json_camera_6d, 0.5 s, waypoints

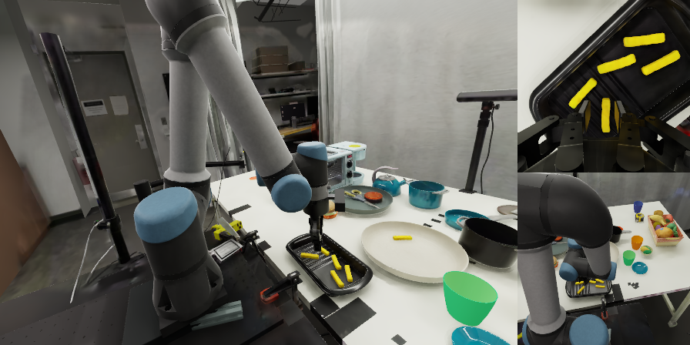R 180 211 638, 14 94 30, -33 33 -89, 30. Camera 478, -14 -94 -30
{"arm": {"position": [0.180, 0.211, 0.638], "rotation": [0.935, -0.024, -0.353, -0.327, 0.327, -0.887], "gripper": 0.030}}

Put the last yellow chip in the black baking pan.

{"arm": {"position": [0.355, 0.176, 0.650], "rotation": [0.957, -0.048, -0.287, -0.257, 0.325, -0.910], "gripper": 0.030}}
